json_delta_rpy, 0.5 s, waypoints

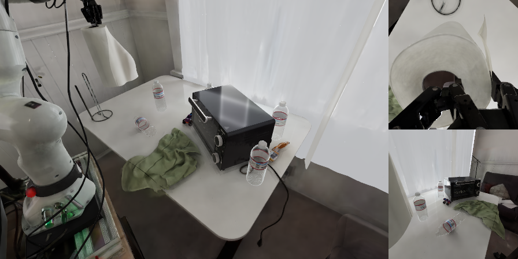R 360 534 478, -1 1 -100, 65 76 0, 37. Camera 154 -572 635, 42 66 -62, 81 -58 -7

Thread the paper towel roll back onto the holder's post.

{"arm": {"position": {"x": -49.6, "y": 25.2, "z": 93.1}, "rotation": {"roll": 0.1, "pitch": 0.5, "yaw": -22.2}, "grip": 0.00}}
